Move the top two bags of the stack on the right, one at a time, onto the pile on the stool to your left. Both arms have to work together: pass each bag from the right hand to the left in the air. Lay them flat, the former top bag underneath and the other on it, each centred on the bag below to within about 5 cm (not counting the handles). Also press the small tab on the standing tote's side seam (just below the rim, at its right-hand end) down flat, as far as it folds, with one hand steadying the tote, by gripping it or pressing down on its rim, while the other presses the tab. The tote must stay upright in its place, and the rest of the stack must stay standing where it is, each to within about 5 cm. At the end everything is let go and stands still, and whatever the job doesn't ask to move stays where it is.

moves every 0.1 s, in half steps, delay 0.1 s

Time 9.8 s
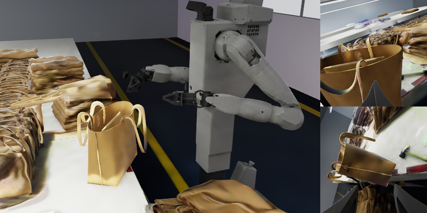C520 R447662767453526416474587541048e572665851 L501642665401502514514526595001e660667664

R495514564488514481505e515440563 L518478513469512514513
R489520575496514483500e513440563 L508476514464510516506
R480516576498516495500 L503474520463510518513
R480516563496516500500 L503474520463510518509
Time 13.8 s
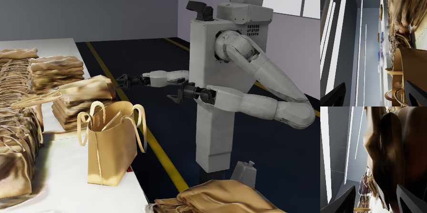C520 R418673833411500454488597523054e574668847 L506634679411500545500600501076e660653632

R459496478
R471496487
R478498490e478510490
R480500490e481510489
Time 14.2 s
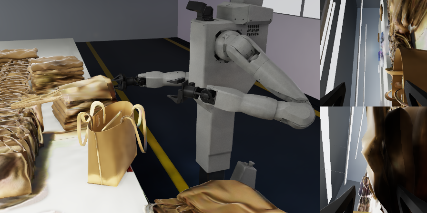C520 R411672829411499454487596523054e567670846 L506634679411500545500600501076e660653632

R480502490
R483500489
R492502493
R491502495
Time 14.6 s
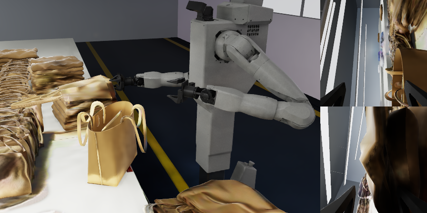C520 R407672828411499454487596523054e564671844 L506634679411500545500600501076e660653632

R489502494
R486502491
R490500492
R493500495
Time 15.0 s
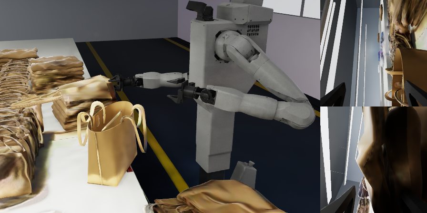C520 R406672827411500454488597523054e563672844 L506634679411500545500600501076e660653632

R497500497500500500460
R498502495500500500460
R500498496499500502461
R499496497500500500474
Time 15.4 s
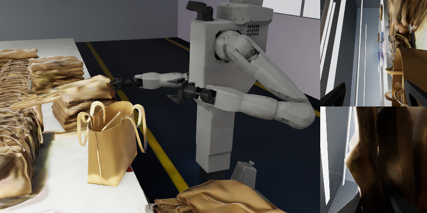C520 R405674827411501454489596524026e562672844 L506634679411500545500600501076e660653632

R499496497500500500475
R501496498499500502475
R501496498
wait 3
R503486499496500499490
R503476499491500495490
R509452499484498492490
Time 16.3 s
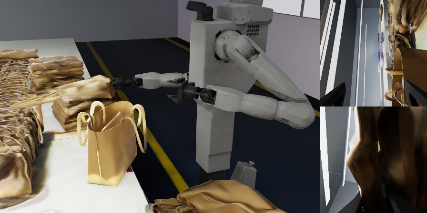C520 R405673826411502455491597523026e562672843 L506634679411500545500600501076e660653632

R513434499478498492490
R521422489476498495490
R528416476475498497490e514520469
R537428463481496499476e520526458
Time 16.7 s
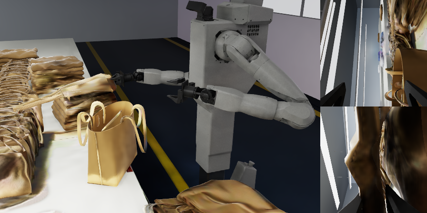C520 R408665825411506454501599511024e564673842 L506634679411500545500600501076e660653632

R540436455485494505477
R545454444489492507477
R545462449494492504490e529518464
R547460449494492504490e528520455
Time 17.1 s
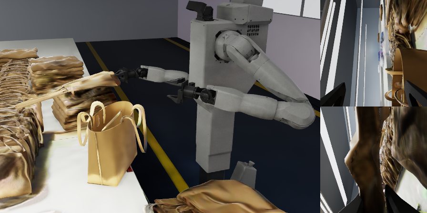C520 R416657816413505451503600506024e570676836 L506634679411500545500600501076e660653632

R545456449491494507490
R546458445491492507490
R548460447493492506490
R548460447494492504490e530508471
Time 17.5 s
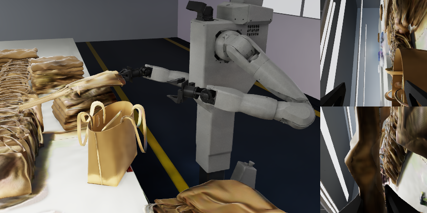C520 R425653806416505447503600504024e576679830 L506634679411500545500600501076e660653632

R548460447494492504490e530510466
R548458446492492505490
R548460446492492505490
R548462446493492506490
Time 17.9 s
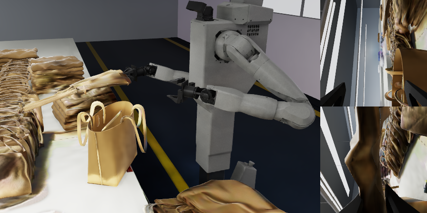C520 R434649796418505443503600504024e582679825 L506634679411500545500600501076e660653632

R548462447493492506490
R548462447494492504490
R546466445492490504490e527502474
R545468442492488504490e525504473
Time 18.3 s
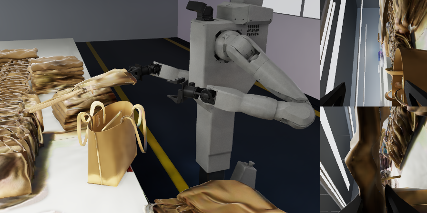C520 R443645785421505439503600504024e587679823 L506634679411500545500600501076e660653632

R544468440492488505490
R545470438493486506490
R543472437493484506490
R540474438493484506490
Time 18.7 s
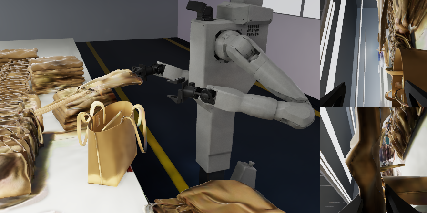C520 R451642774426504432503600503024e592679819 L506634679411500545500600501076e660653632

R542476439494484504490
R542474439494484504490e512490513
R543474437492484505490e508490518
R542472439493484506490
